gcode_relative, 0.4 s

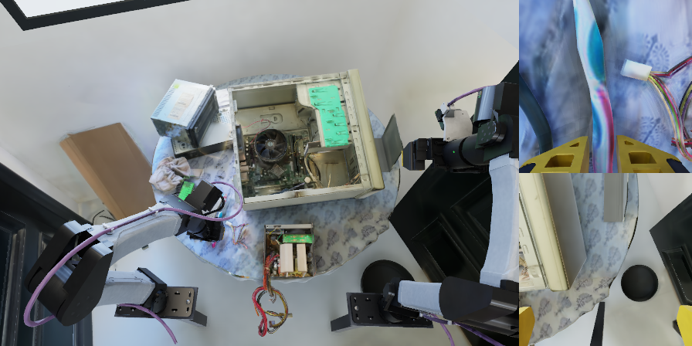R 279 -351 310, 46 3 -89, 2 -100 -2, 93. L 192 171 27, 14 -21 -97, -17 -97 18, 13. Camera -100 18 861, 52 3 -85, 3 -100 -1

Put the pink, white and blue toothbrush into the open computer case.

T2 G91 G1 X9.4 Y3.4 Z80.3 A1.8 B-6.7 C1.5 S6.6
